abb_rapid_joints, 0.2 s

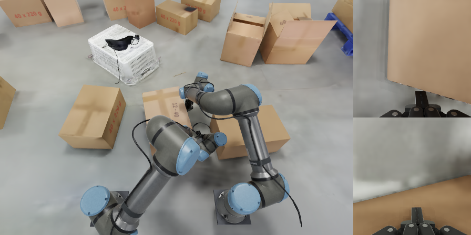R joints -73 -150 -68 -69 118 96, 677 -106 82, -39 34 -86, -92 -19 34, 0. L joints -137 -142 -97 -32 123 -154, 439 -157 71, 41 39 -83, 85 18 50, 0. Camera -153 -23 1222, 56 -1 -83, -1 -100 0
T_ROB_R: MoveAbsJ [-72.7,-150.1,-67.6,-68.8,117.6,96.0], vmax, fine, tool0;
T_ROB_R: g_MoveTo 0.0;
T_ROB_L: MoveAbsJ [-137.5,-141.6,-96.9,-31.5,122.8,-154.3], vmax, fine, tool0;
T_ROB_L: g_MoveTo 0.5;

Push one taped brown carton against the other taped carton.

T_ROB_R: MoveAbsJ [-72.5,-151.3,-67.5,-67.7,117.6,96.2], vmax, fine, tool0;
T_ROB_L: MoveAbsJ [-137.4,-143.0,-97.0,-30.1,122.8,-154.2], vmax, fine, tool0;
T_ROB_L: g_MoveTo 0.0;
